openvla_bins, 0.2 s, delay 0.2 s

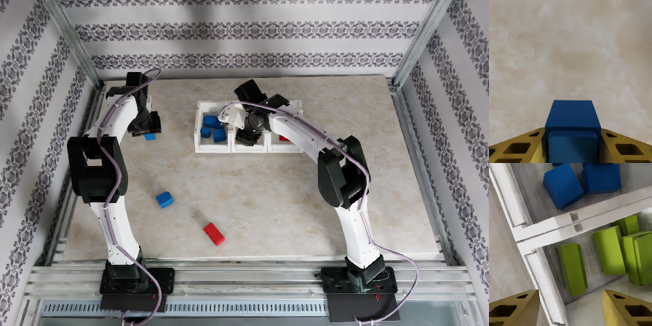R 4 -100 1033, -25 12 96, 33 -92 21, 41. L -310 -101 1057, -7 26 96, 98 -16 11, 31. Camera 960, -1 -49 -87

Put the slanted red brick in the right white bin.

114 167 110 114 131 148 165 159 115 126 139 149 186 0
